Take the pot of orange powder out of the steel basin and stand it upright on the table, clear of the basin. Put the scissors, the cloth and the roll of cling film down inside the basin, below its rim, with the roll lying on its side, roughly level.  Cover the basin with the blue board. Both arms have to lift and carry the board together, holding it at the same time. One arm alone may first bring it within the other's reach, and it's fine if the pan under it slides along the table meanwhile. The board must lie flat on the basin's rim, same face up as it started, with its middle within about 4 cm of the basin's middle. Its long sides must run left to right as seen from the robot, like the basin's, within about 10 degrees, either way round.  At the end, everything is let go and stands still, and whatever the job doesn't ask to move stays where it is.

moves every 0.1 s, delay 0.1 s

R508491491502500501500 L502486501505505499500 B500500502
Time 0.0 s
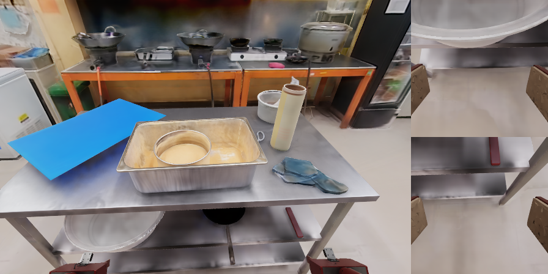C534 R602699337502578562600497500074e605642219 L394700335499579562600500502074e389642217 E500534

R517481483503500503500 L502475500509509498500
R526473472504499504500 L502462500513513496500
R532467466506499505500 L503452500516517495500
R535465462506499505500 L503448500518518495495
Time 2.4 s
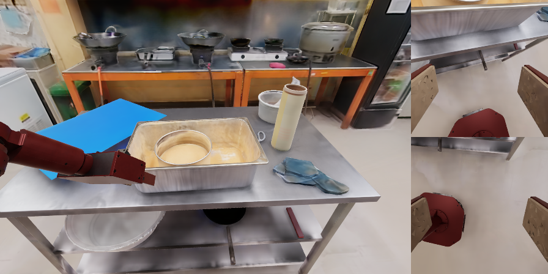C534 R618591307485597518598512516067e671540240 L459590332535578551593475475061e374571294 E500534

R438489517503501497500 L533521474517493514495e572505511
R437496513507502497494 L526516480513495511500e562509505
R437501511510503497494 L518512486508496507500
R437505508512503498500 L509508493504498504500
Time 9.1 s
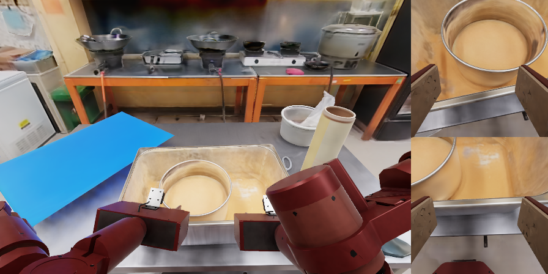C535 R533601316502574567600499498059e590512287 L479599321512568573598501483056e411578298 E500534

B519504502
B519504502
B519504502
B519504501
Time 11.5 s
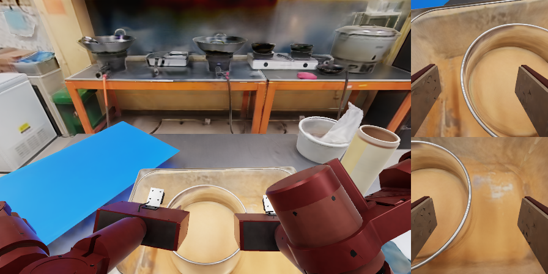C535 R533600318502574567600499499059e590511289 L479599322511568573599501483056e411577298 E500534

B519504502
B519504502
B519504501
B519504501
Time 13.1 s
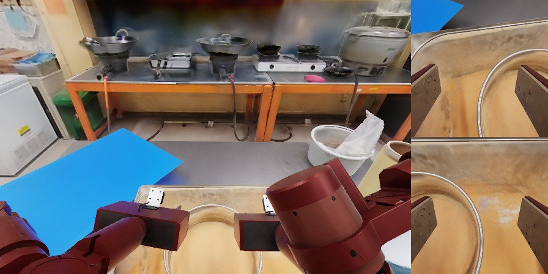C536 R532604313502574567600499498059e589515284 L477603318512568573598501482056e409581295 E500534

hold
R501512500500500500491 L501513500501501499493
R501523499499500500491 L502526501502502499493
R501531498498500500489 L502534501502501500490
R500535498498500500491 L502538500502501499492e491536487
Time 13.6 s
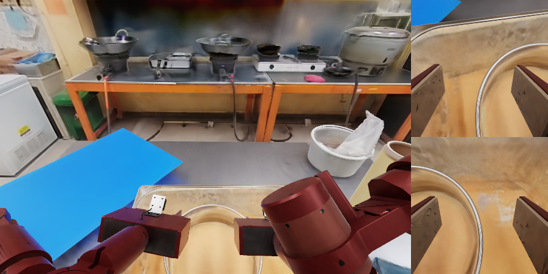C536 R532610313503575567600499497049e587518286 L478610319514566574598501481047e407586293 E500534

R500531498498500500491 L501534500501501499492e492537486
R500527498499500500492 L500529499500500500493
R500526499500500500491e495526511 L500527499500500500492
R500526499500500500493e497529512 L499527500500500500493
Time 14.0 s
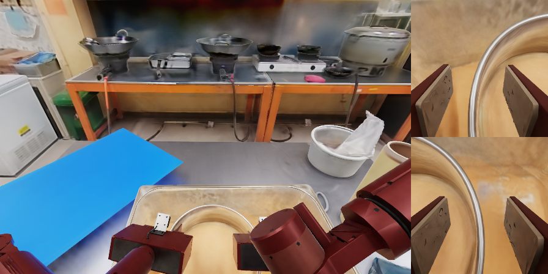C536 R532625312502576565600499497034e583528290 L479625319515564575598500480033e404599288 E500534

R500525499499500500493 L499525500499500500493e494524487
R500522500500500500494 L500521500499500500494e495525485
R500511500500500500471 L500512499500500500472
R499503499500499500472e502507503 L499503500500500500473
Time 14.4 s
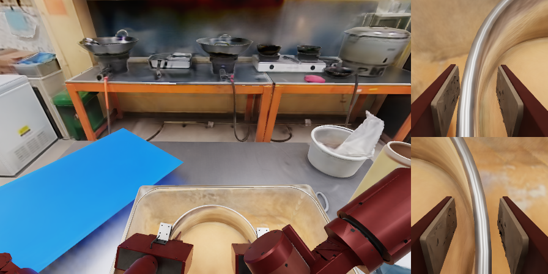C536 R532633312503576565600500496018e581536293 L479632319516564575598500479018e402605285 E500534

R499500500500500500495e502505502 L499501500500500500490
R500500500500500500494 L500501500500500500490
R500500500500500500494 L500501500500500500490
hold
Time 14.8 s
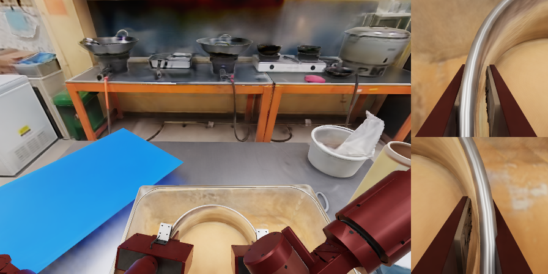C536 R532633312503576565600499497007e582537294 L479632319516564575598499479010e402605285 E500534

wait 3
R500486500 L499486500
R500471500 L499471500
R500457501 L500459500
R500449501 L500449501e522489506
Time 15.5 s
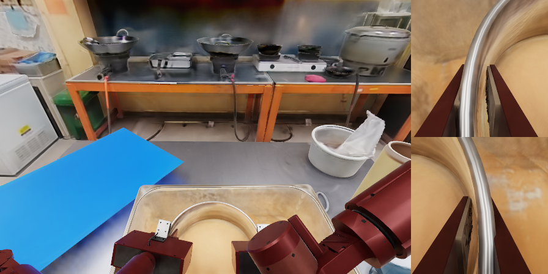C536 R532622311503577564600499498006e585530291 L478623318516566574598500479010e405602286 E500534

R501446502e520471488 L501446500e526488505
R501446502e520472486 L501447499
R501447504 L501447504
R501448508 L502447508
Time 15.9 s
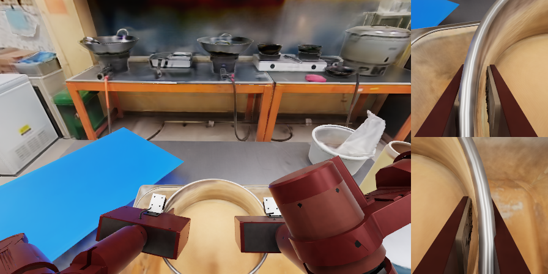C536 R532602312503576564600498498006e592520287 L478603318516566574598500479010e412595289 E500534

R503460523 L503460521
R505472536 L504471534500499500490
R506486547500500501495 L505484545
R506495555 L506494553501499499490
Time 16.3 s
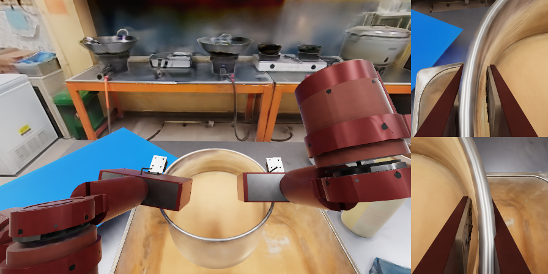C536 R534587327503576565600498499006e600516285 L480588333515566574598500480010e414583294 E500534

R507498557500500501495 L506498555501498500490
R507500556 L505499554
R507500556501500501495 L505499554
R506500555e498512506 L505498554500499499490
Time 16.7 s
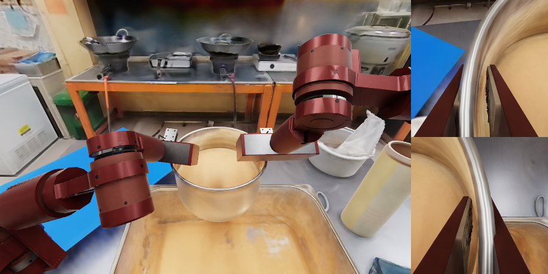C536 R536587349501577564600498500006e604522288 L482588354514566574598501482010e413578295 E500534

R507499556500500501495 L506497554
R507499556 L506498554500499500490
R506502555500500501496 L507500553
R506505554 L506502552501498500490
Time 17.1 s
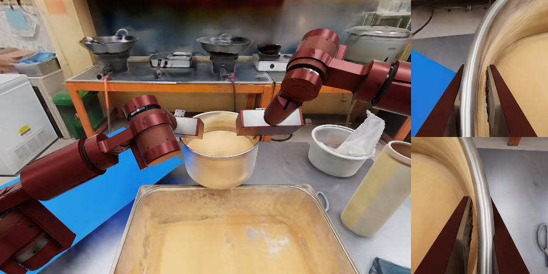C536 R539588377500577564600498502006e599531292 L485589381513566574598499483010e419572295 E500534

R504518542 L505515540
R502530530500501501496 L505527529
R501542516 L502540515
R500549505 L501548504
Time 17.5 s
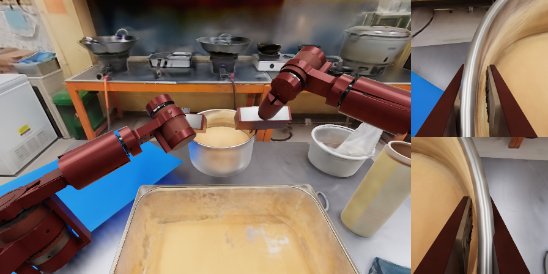C536 R540600391499576564600499502006e593541296 L486600395512565575599500484010e427572293 E500534

R500551501 L500552501e496523496
R500551500 L500551500e497521495
R500547500 L499546500
R500543500 L500543500
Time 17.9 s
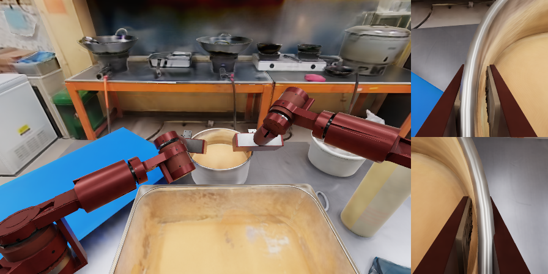C536 R540623391500577564600499502006e593552298 L486623395512566575599500484010e426582291 E500534

R499530499 L500531500
R499519499 L500519499
R499512500 L499511500
R500509500 L500509500
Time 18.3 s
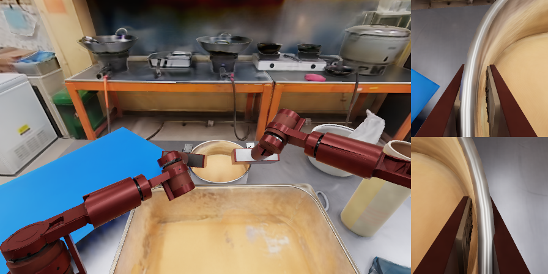C536 R540633391500577564600499502006e592558298 L486633395512565575599500484010e427588289 E500534

R500504500 L500504500
Le499495502
Le499494502
hold
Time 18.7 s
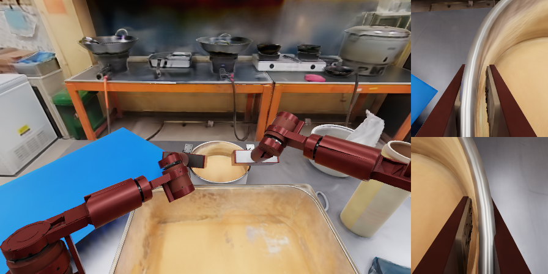C536 R540634391500576565600499501006e592559298 L487633396512564576599500484010e428587289 E500534

hold
hold
R499500500500500500525 L500500500500500500520
R500500500500499500525 L500500500500500500520
R500499500500499500507 L500499500500500500506
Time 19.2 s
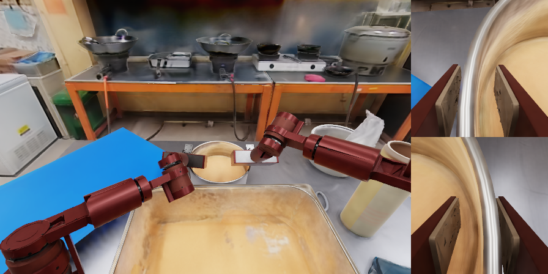C536 R540634391499576565600500502031e592559298 L487633396512564576599500484029e427587290 E500534

hold
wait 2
R500485496 L499484495
R499472493 L499469491
R504459489502500499500 L491460488
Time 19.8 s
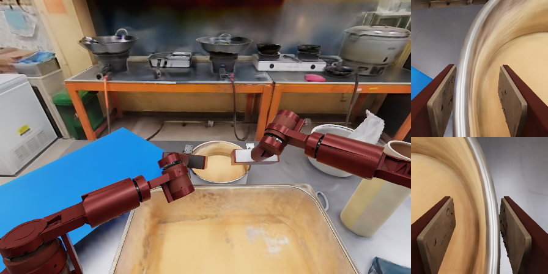C536 R540630390499576565600499502031e594556298 L487631393512565575599500484029e424586290 E500534

R508451485504500499500 L486455484501498500500
R524453482509499496505 L467465481501497500500
R537457479514499494505 L452476477502497500500
R543459478516498492507 L441480477503495500506
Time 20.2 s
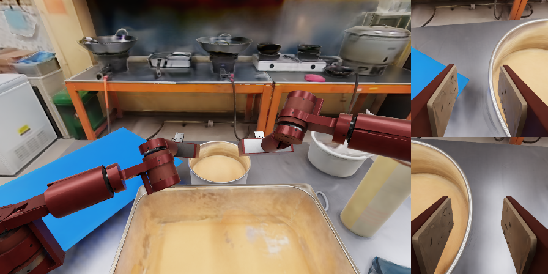C536 R546611382501570572600496503035e605542295 L477613386510564576599500486029e410583294 E500534

R544460477517498492506 L440483475502496500506
R546462476515499493506 L439484475502496500500
R546463475513499494505 L439483474502495499500
R546465474509501497506 L440483475502495499506e455513483
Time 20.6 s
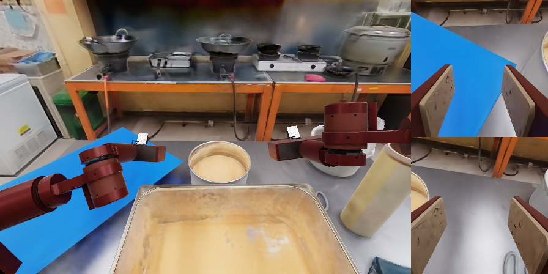C536 R568593371506549587599484502045e624526285 L448605373505561579600500493035e384588290 E500534

R547468473505503498506 L440483475503496500506e458514480
R547470471500504501500 L444485476502496500500
R547473469495505504500 L448486477502496500500
R549476467489508507500 L462489483502497500500
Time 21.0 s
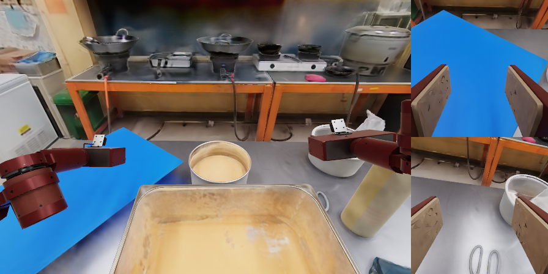C536 R589580358511548587599485496050e641518270 L424598362501558582600500499040e367591282 E500534

R548479465485510510500 L473493489
R544481468485510511505 L486496495
R540484470486509510505 L497499499e503507499
R529488477490507507500 Le507509500
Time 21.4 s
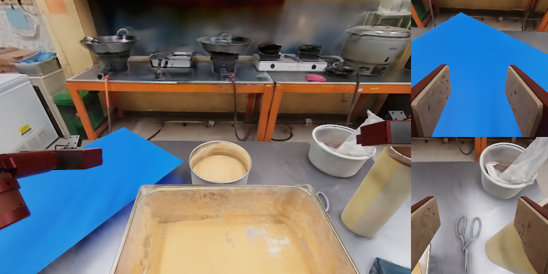C536 R606574345514567573599494486054e654515254 L417596359499557582600500501040e360591278 E500534

R520491485493505505500
R510496492496502503500
R502498499
hold
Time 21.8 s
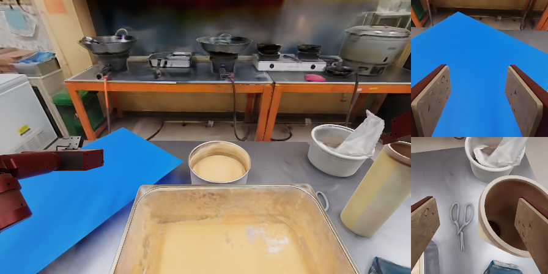C536 R614571340514574566598499480055e659517248 L418596359500557582600500500040e362593278 E500534

hold
R504510508500500500489
R508520516500500500489
R507524514499500500488
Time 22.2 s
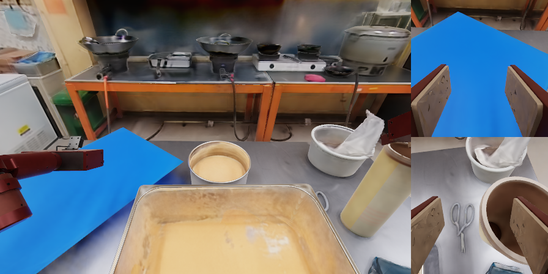C536 R614574343513574566598500481047e659518249 L418596359500557582600500500040e362593278 E500534

R504525509499500500489
R502523506500500500489
R501521505500500500492
R500512502500500500469
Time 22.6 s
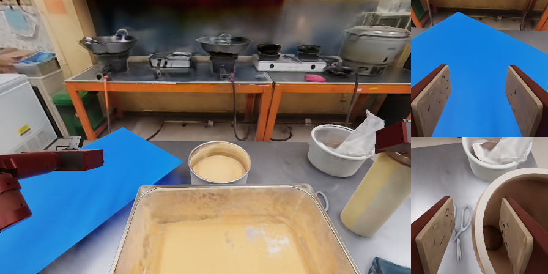C536 R616585347513574566598499481030e660521252 L418596359500557582600500500040e362593278 E500534

R500503500500500500470
R500500500500499500491
R500499500500500500492
R500499500500500500492
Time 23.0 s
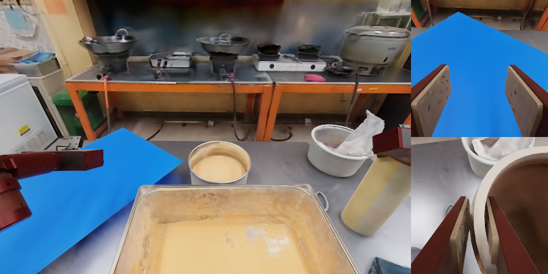C536 R616586347513575565598499481010e660522253 L418596359500557582600500500040e362593278 E500534

hold
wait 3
R500485500
R500470500
R500456501
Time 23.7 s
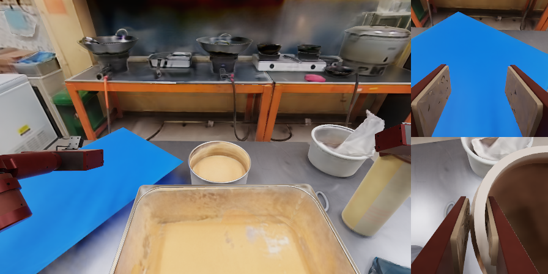C536 R616582346513575564598500480009e659521252 L418596359500557582600500500040e362593278 E500534

R499448501
R499444501
R499443500
R495445496500501501492
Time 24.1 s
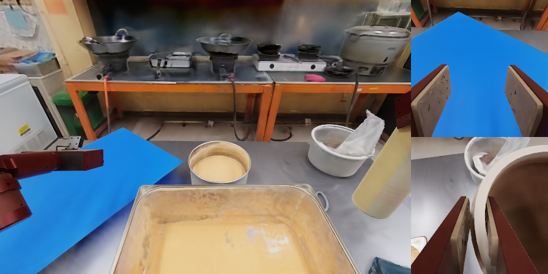C536 R616557347513575565598499481009e656514250 L418596359500557582600500500040e362593278 E500534

R491448493500502501492
R479461482500504503492
R469473472500507506492
R461485464499509507492
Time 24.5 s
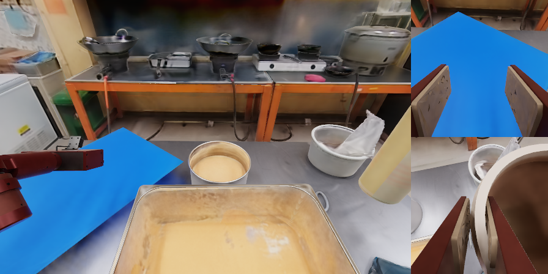C536 R610541341514576563597504474009e650507249 L418596359500557582600500500040e362593278 E500534

R456494459498510507493
R453498457498511507492
R453498458498510507492
R454498458498510508492
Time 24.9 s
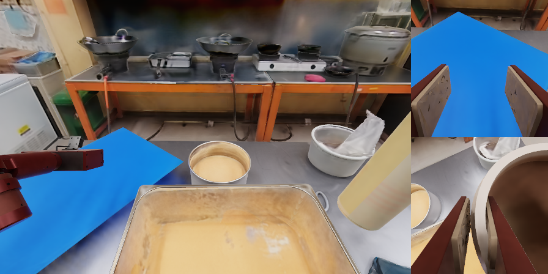C536 R591539323515580558590514458009e640498247 L418596359500557582600500500040e362594278 E500534

R454498458498511508492e468477488
R453505462497513507492e461477492
R452512466497515506492
R458521478496516504492
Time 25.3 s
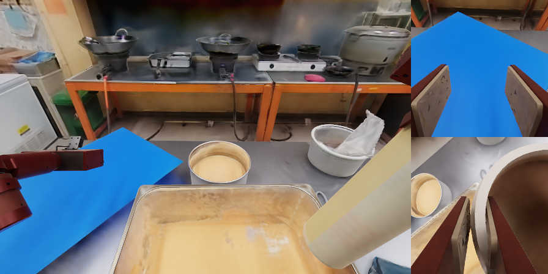C536 R568541304517584551574523437009e623489246 L418596359500557582600500500040e362594278 E500534

R464527488495515502493
R468532495494515501492
R471536500493516501493
R473537502493516501493
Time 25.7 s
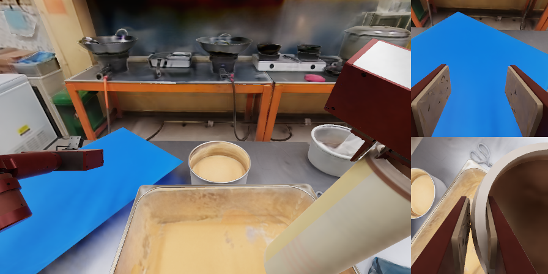C536 R555552301524588541558521421009e606487252 L418596359500557582600500500040e362594278 E500534

R474538503493516500492
R474538504493516501493
R474538504493516501493
R475538503493516502493
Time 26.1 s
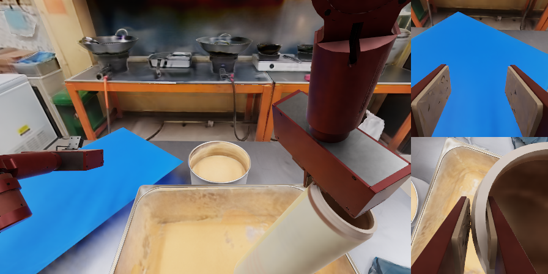C536 R544568302531592524535513407009e589494263 L418596359500557582600500500040e362594278 E500534

R477538502493515503493
R482536502494513506493
R487533502495511508493
R497524501497506511493
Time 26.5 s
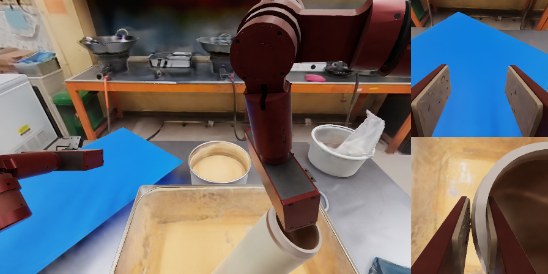C536 R535584303529595509513505401009e580503273 L418596359500557582600500500040e362594278 E500534

R505517500499501514492
R500500500500500500493 B500500500
R500500500500500500493
R500501501500499504493
